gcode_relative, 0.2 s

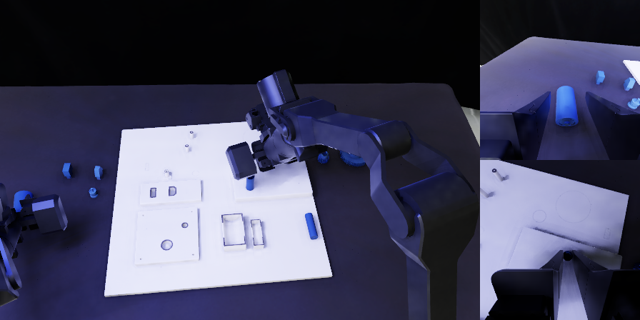R 460 -66 37, 47 18 -87, 36 -93 0, 10. L 342 394 60, 89 22 -40, 24 -97 1, 45. Camera -120 -2 713, 65 -1 -76, -1 -100 0

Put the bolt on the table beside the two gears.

T1 G91 G1 X-0.9 Y-0.2 Z11.6 A0.0 B0.0 C0.0 S3.6
T2 G91 G1 X0.3 Y0.6 Z0.1 A0.0 B0.0 C0.0 S45.4
